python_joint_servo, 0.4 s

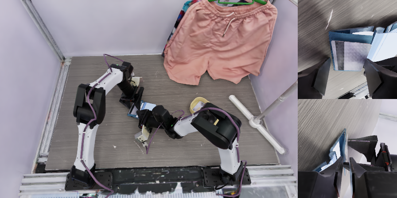R joints 50 117 47 40 -16 -99, 311 83 39, 33 82 -47, 18 43 88, 13. L joints -20 134 106 -63 23 2, 363 108 25, -15 -36 -92, -33 -86 39, 61. Camera -94 29 904, 49 0 -87, -3 -100 -1
right.servo_j([0.864, 2.036, 0.816, 0.705, -0.281, -1.724])
right.gripper.move(0.013)
left.servo_j([-0.341, 2.338, 1.849, -1.101, 0.395, 0.037])
left.gripper.move(0.061)

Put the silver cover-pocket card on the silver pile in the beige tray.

right.servo_j([0.867, 2.078, 0.841, 0.729, -0.279, -1.727])
right.gripper.move(0.012)
left.gripper.move(0.056)
